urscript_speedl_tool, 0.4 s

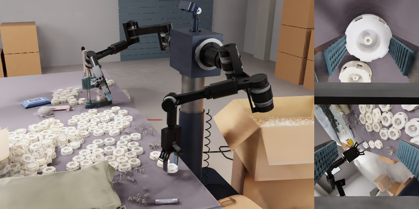R -279 618 1835, 38 53 -76, 18 77 62, 79. L 65 844 1438, -1 100 1, -75 0 -66, 58. Camera 873, 0 34 94, 100 0 0

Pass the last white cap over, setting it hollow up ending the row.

speedl(in_tool([0.001, 0.001, -0.001, 0.00, 0.00, 0.00]), a=5) # right
rq_move(6) # right
speedl(in_tool([-0.001, -0.002, 0.006, 0.00, 0.01, 0.00]), a=5) # left
rq_move(114) # left
